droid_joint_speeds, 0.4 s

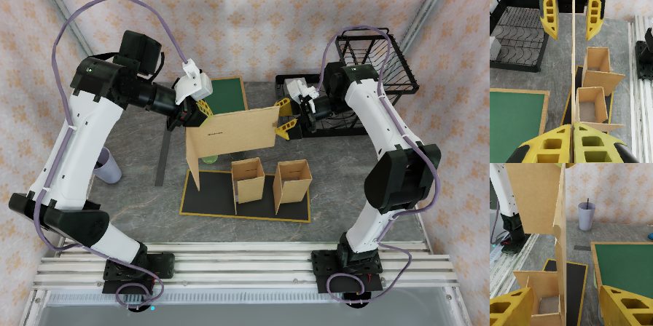R joints 8 102 98 -85 -73 -88, 297 -94 308, -14 95 -28, 99 15 -1, 51. L joints -19 91 112 -78 43 45, 271 73 370, 11 -78 -61, -99 -16 2, 2. Camera -131 -2 854, 49 -1 -87, -2 -100 0

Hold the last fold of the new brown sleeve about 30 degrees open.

[0.00, 0.00, 0.00, 0.00, 0.00, 0.00, 0.45, 0.00, 0.00, 0.00, 0.01, 0.00, 0.00, 1.00]
